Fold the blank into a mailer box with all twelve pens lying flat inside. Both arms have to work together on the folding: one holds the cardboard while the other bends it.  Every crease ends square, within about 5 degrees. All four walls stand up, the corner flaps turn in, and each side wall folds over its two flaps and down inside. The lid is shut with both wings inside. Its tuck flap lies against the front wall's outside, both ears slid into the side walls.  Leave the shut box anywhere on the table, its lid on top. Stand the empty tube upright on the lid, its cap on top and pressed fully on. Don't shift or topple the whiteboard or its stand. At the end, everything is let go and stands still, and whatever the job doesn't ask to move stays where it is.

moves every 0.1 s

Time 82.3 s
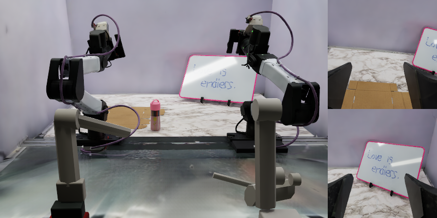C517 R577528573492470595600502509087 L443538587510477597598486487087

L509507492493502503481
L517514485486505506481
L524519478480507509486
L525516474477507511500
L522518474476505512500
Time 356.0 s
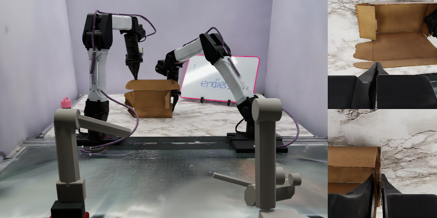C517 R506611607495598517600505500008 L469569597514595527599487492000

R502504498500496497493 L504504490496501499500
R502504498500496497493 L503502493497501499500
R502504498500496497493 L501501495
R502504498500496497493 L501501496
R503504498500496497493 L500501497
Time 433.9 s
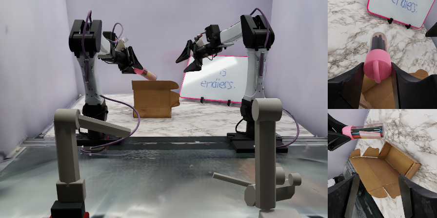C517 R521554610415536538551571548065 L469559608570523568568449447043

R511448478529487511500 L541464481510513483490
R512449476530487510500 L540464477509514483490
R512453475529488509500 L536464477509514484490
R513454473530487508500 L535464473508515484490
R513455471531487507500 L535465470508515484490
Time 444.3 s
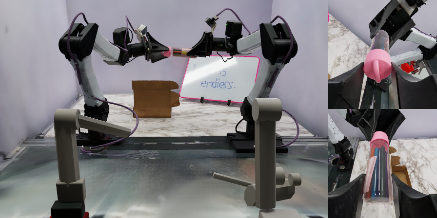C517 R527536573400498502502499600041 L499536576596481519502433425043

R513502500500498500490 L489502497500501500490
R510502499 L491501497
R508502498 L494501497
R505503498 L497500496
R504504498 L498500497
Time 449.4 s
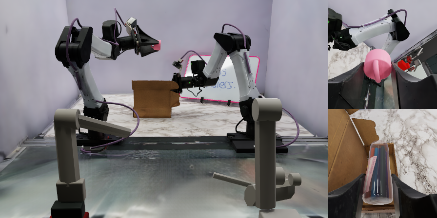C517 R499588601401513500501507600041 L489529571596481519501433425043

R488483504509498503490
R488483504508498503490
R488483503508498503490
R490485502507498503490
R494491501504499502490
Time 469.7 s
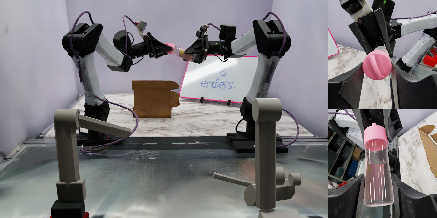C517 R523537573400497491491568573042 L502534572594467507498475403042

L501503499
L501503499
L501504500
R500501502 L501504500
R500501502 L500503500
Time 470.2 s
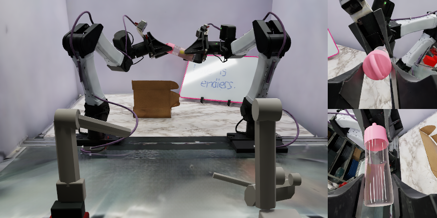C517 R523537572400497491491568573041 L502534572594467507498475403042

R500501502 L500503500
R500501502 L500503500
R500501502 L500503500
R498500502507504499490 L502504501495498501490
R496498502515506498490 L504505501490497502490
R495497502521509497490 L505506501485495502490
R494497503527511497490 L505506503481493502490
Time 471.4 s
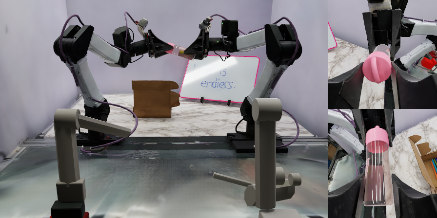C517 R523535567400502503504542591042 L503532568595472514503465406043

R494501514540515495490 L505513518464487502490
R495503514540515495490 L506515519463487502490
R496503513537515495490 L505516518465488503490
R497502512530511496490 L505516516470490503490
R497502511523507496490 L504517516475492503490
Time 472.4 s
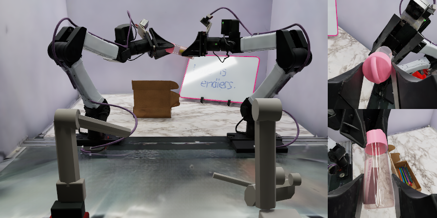C517 R522536567402502521521508597042 L504532570593478531513442420043

R498498504511500499490 L503514509487497502490
R498498504511500499490 L503514509487497502490
R498497504511500499490 L503513509487497501490
R498497504511500499490 L503513508487497501490
R498497504511499499490 L503513508487497501490
R498497504511499499490 L503513508487497501490
R498497504511499499490 L503513508487497501490
R498497504511499499490 L503513508487497501490
R498497504511499499490 L503513508487497501490
R498497504511499499490 L503513508487497501490
R498497504511499499490 L503513508487497501490
R498497503509499499490 L503510506490498501490
R499498502506500500490 L502508504493498501490
R499498501504500500490 L501505503495499500490
R499499501501500500490 L501503501498500500490
R500499500500500500490 L500501500499500500490
L500501500
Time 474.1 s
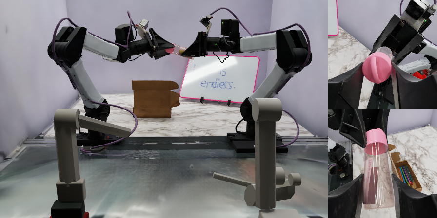C517 R521537567402503521522509597042 L504532571593479531514442420043

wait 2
R500498501
R500498501
R500498501
R500498501
R500498501
R500498501
R500498501
hold
R500498501
hold
L500501500499500500518
L500501500499500500518
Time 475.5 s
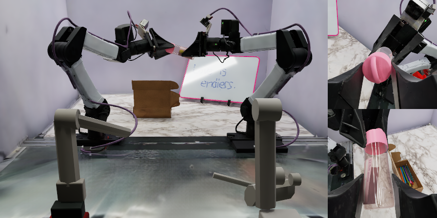C517 R521537567402503521522509597042 L504532571592479532514442420051

L500501500499500500518
R501496499501499501460
R501495498501499501460
R501495498500499501460 L499498499
R500496497 L499498499
R500496497 L499498498501505503500
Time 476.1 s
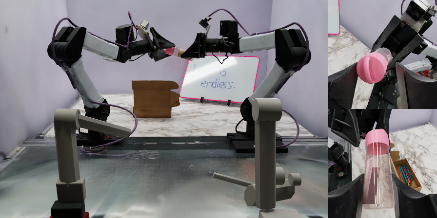C517 R521538568402504521522509597041 L504533571592480533515440421061

R500496497 L498497498500509506500
R500496497 L499497498499513509500
R500496497 L500496498498515511500
R500497497 L499497498499516513500
R500499497 L498499498499515513500
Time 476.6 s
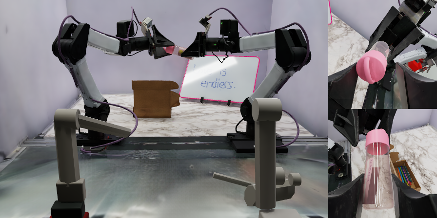C517 R521537568402503522522508597041 L504532571598489518508440421061

R500501497 L498500498499515514500
R499502497 L497500499498514514500
R499502497 L497500499498514514500
R499503498 L496501499498514514500
R500503498 L495503498499510510500
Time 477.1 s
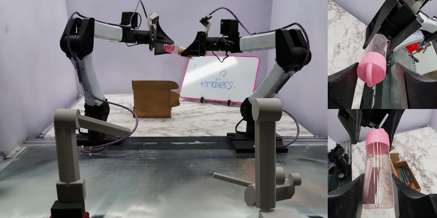C517 R521536568402503521522508597040 L505530572600504500503439421061

R500503498 L495505497499506507500
R500504498 L495505498499502504500
R500503499 L495503500499500503500
R500503499 L496501502
R500502500 L496500503
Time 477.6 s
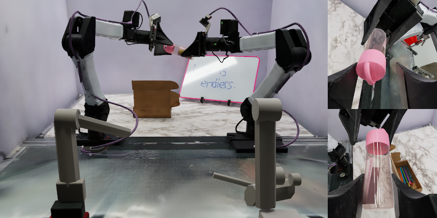C517 R521537567402503520521509597040 L504531571600507495501438421061

L497499504
L497499504
L499500503
L500500502
L500501502
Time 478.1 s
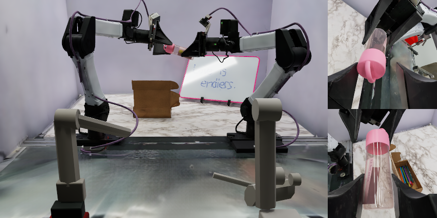C517 R521537567402503520521509597040 L503530571600508496502439421061

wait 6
L499500504
L498501507
L498501509
L499500506500500500460
L500500502500501500460
L500498498501502499460
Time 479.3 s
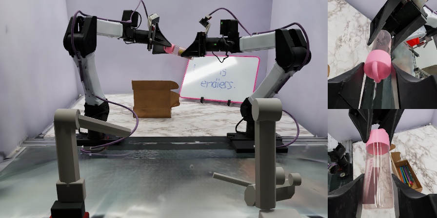C517 R521537567402504521521509597040 L503531574600509498504438422043

L500498498501502499460
L500498498501502499460
L500498498501502499460
L500498498
L500498498
L500498498
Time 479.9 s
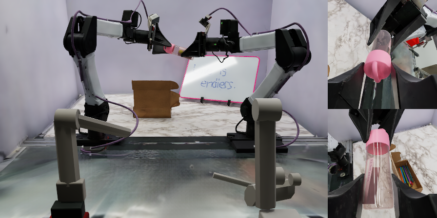C517 R521537567402504520521509597040 L503531574600509498504438422043

L500498499
hold
hold
hold
hold
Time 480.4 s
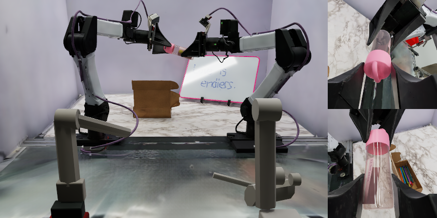C517 R521537567402503520520509598040 L503531574600508497502438421043

R500501500500500500525
R500501500500500500525
R500501500500500500524
hold
R500497500
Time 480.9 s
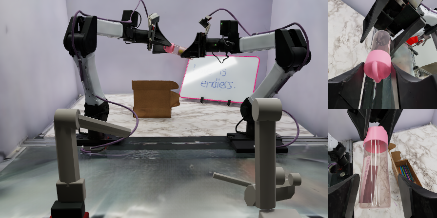C517 R521538567402504520521509597064 L503530573600508495501439421043

R500498500
R500498500
R511501496
R523505493
R536509489
R540512483
R534514481499495499500
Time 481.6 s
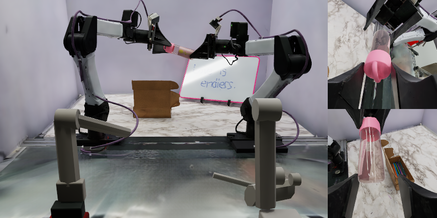C517 R532538567404501527527506596064 L503530573600508496502439421043

R521516489491498497500 L489499510500493503490
R509517496485500496500 L478498521500488506490
R502515500484501496500 L475498524499486507490
R502512506482505495500 L469500524498484508490
R503506510482508495500 L466506520496484510490
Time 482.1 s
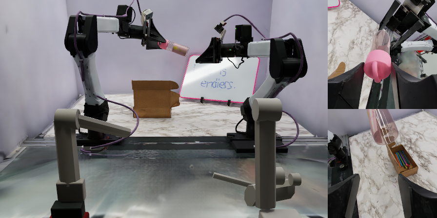C517 R537544567405508529530518594064 L496527581599512511516441421043

R504502511485508495500 L468509516495486509490
R505504513484510495500 L464507514495485510490
R505507513482511495500 L462508510495485511490
R504506511484510495500 L465507507495487510490
R505504512483510495500 L461507504495486511490
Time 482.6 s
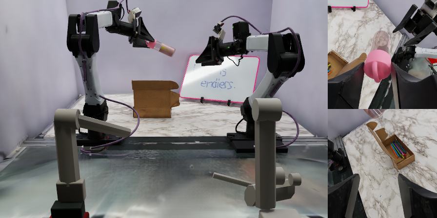C517 R538546574410520538542532585064 L482526588593523530538442428043

R505505513482511495500 L459508499494486512490
R505503510484510496500 L463508497494487511490
R504504511482511496500 L460509494493486512490
R504506512480512495500 L459512491491485513490
R502503509484510497500 L468511490492489510490
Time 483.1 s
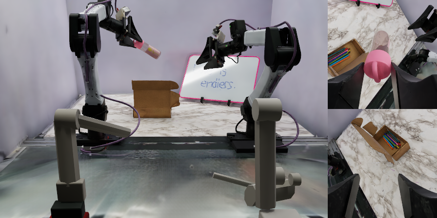C517 R540549580417533544555545570064 L468527590581536546558446440043

R501504509483510496500 L470514489491488511490
R499505507482511496500 L473519489490487512490
R497506511479513495500 L471523492489484515490
R497508513477514494500 L470524495489481516490
R495514515476515494500 L473525499490480517490
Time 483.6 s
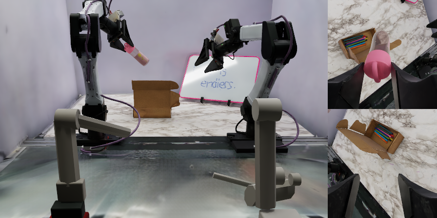C517 R540553587426548547567554550064 L459532590565552556576451457043

R493518517476516494500 L475527503491479517490
R487522517476516494500 L478526506492478516490
R482523517476516494500 L481527508493477515490
R478522517477517494500 L482527509494476514490
R476521517478517494500 L481527512496474514490
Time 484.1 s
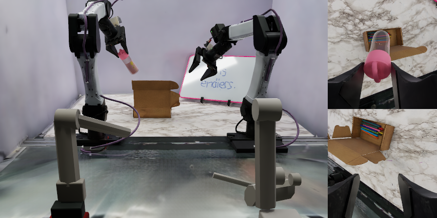C517 R534564596438567541578559521064 L453540593539567564592466480043

R476522517478518494500 L480525515497473514490
R476522517478518494500 L480525518497473513490
R476523516478518494500 L482531520492475512490
R475523515478518493500 L485541523486478511490
R475523513478517493500 L490551522480482509490
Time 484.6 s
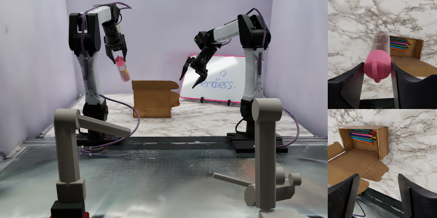C517 R525576605451581532584554490064 L449550600512576564598480506043

R475523512478517493500 L493550518477486507490
R483515505483513495500 L496532507484490504490
R485514503484512495500 L497526501485493504490
R487511500485511495500 L498524497485494503490
R484510503486510496500 L499525497484494503490
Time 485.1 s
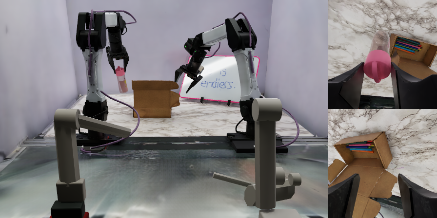C517 R519584611460589522583546468064 L448562607503587548597487518043

R486509500488507496500 L499525496486495503490
R492505494491505497500 L499524492486496503490
R496499492494503497500 L499518491489496503490
R497495492497501498500 L499515493490496503490
R496495493 L499516493490497503490
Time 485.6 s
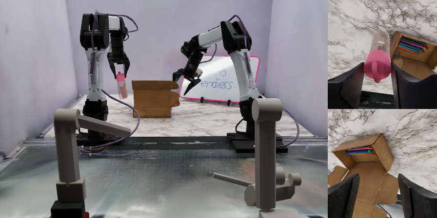C517 R518588612463591517582541460064 L448569609500592538597491523043

R496495494 L499515493490497503490
R496495495 L499514492490497503490
R498497497 L499514492490497503490
L499512491491497503490
L499510491492498503490
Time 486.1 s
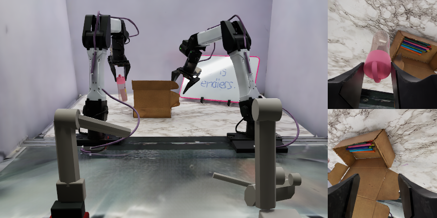C517 R516586611463592517582540460064 L448573610499595532597493525043

R501502500 L498507490494498503490
L499505491495498503490
L499504491495498503490
L499504491495498502490
L499504492496499502490
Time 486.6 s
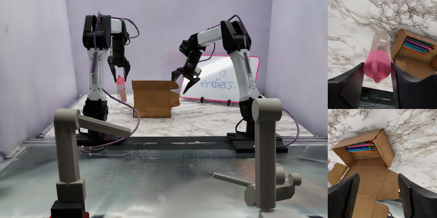C517 R516586611464592516582540460064 L448573609497596529596495526043

L500504494497499501490
L500503496
L500502497
L500502498
L500502499
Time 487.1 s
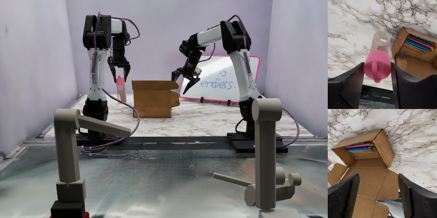C517 R516586611464592516583540460064 L448574608496596527596496527043

L500502499
L500502499
L500502499
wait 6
R498498491494506502500
R495495482488511504500
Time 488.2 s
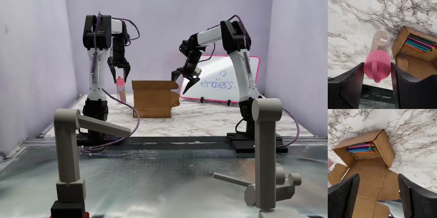C517 R516586611463592517582540458064 L448574608496596527596497527043

R493492473483516506500
R493490464479518507500
R492488457477519508500
R491481454477520509500
R489475455478520510500
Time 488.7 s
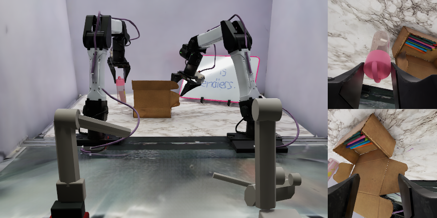C517 R515588603460592506568533434064 L448574608496596527596497527043

R489473456478521510500
R492478466483515508500
R495484474487510505500
R497487482491505503500
R499490485494502502500
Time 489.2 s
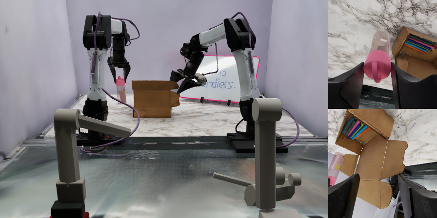C517 R514585597455589501555528421064 L448574608496596527596497527043

R496498485495501502500
R492505485496500502500
R489512486496500502500
R486514491
R490507501503493503500
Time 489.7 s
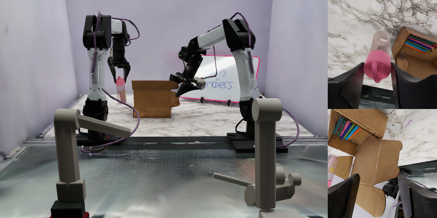C517 R512589594455589498554525420064 L448574608496596527596497527043

R495503507507486503500
R498500511510479501500
R498496514513475500500
R498493513515474497500
R500494510516474493500
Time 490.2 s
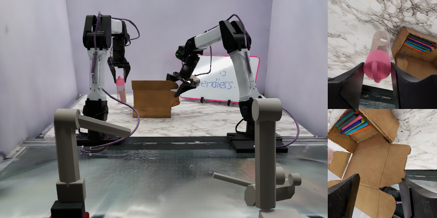C517 R509588598454589499569535437064 L448574608496596527596497527043

R501498509516476488500
R499501507515477485500
R496503506514478482500
R497504506513480482500
R500504506510484483500
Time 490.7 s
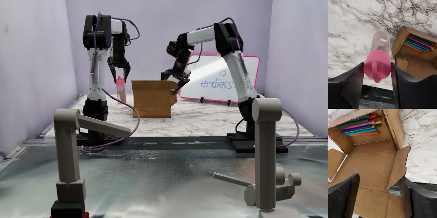C517 R503586601466594505586534462064 L448574608496596527596497527043

R504505506510485483500
R506505506510485482500
R506504505509487484500
R507504504509485482500
R509504504510484480500
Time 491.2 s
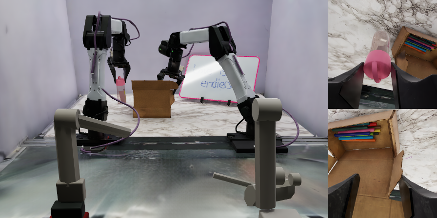C517 R501587603479597511595523479064 L448574608496596527596497527043

R510505505511481478500
R511506505512480477500
R512504503508485481500
R512502503506490486500
R512500503503495491500
